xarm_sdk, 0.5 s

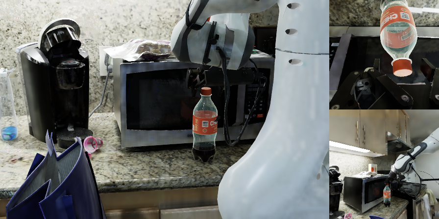R 656 -134 204, 57 -7 -82, 12 99 0, 71. Camera -431 351 536, 90 -30 -31, -31 -95 1
arm.set_servo_cartesian([655.7, -134.2, 204.5, -179.7, 35.0, 173.5])
arm.set_gripper_position(688)

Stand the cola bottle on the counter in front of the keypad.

arm.set_servo_cartesian([656.4, -133.4, 205.3, -179.8, 35.0, 173.5])
arm.set_gripper_position(69)
